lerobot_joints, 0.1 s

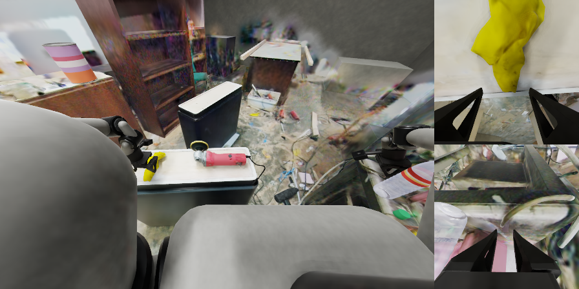R joints -53 65 -62 -45 -19 9 -69, 348 -690 746, -30 -39 -87, 85 -53 -6, 31. L joints -64 72 -79 -90 98 59 10, 367 383 724, -4 0 -100, -5 -100 0, 87. Torso joints 478. Base. Camera 63 61 1202, 70 -1 -71, 0 -100 1
{"right_j1.pos": -52.8, "right_j2.pos": 64.8, "right_j3.pos": -61.9, "right_j4.pos": -45.2, "right_j5.pos": -19.3, "right_j6.pos": 8.6, "right_j7.pos": -68.7, "right_grip.pos": 34, "left_j1.pos": -64.2, "left_j2.pos": 71.6, "left_j3.pos": -78.8, "left_j4.pos": -90.2, "left_j5.pos": 98.0, "left_j6.pos": 59.0, "left_j7.pos": 10.4, "left_grip.pos": 97, "t1.pos": 478.4, "forward.pos": 0.0, "left.pos": 0.0, "turn_left.pos": 0.0}

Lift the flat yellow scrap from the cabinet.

{"right_j1.pos": -54.5, "right_j2.pos": 65.6, "right_j3.pos": -63.4, "right_j4.pos": -47.3, "right_j5.pos": -18.6, "right_j6.pos": 9.6, "right_j7.pos": -69.7, "right_grip.pos": 36, "left_j1.pos": -64.6, "left_j2.pos": 71.3, "left_j3.pos": -78.9, "left_j4.pos": -90.1, "left_j5.pos": 97.2, "left_j6.pos": 57.8, "left_j7.pos": 10.0, "left_grip.pos": 98, "t1.pos": 478.4, "forward.pos": -0.1, "left.pos": 0.0, "turn_left.pos": 0.0}
